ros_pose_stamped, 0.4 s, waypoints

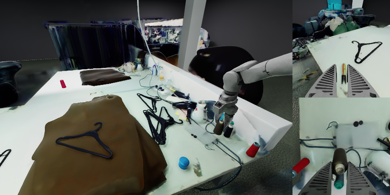R 451 -462 127, 10 -18 -98, 88 47 0, 46. L -92 686 96, 32 80 -50, 93 -37 0, 32. Base. Camera -120 23 649, 87 -1 -50, -1 -100 0
right_pose: {position: {x: 0.4509, y: -0.4620, z: 0.1272}, orientation: {x: 0.511, y: 0.854, z: -0.051, w: 0.089}}
right_gripper: {position: 0.0456}
left_pose: {position: {x: -0.0925, y: 0.6861, z: 0.0955}, orientation: {x: -0.716, y: -0.487, z: -0.415, w: 0.280}}
left_gripper: {position: 0.0324}
base: {forward: 0.0000, left: 0.0000, turn_left: 0.000}

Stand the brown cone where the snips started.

right_pose: {position: {x: 0.4512, y: -0.4614, z: 0.1291}, orientation: {x: 0.511, y: 0.853, z: -0.051, w: 0.089}}
right_gripper: {position: 0.0377}
left_pose: {position: {x: -0.0923, y: 0.6861, z: 0.0957}, orientation: {x: -0.716, y: -0.487, z: -0.415, w: 0.280}}
left_gripper: {position: 0.0341}
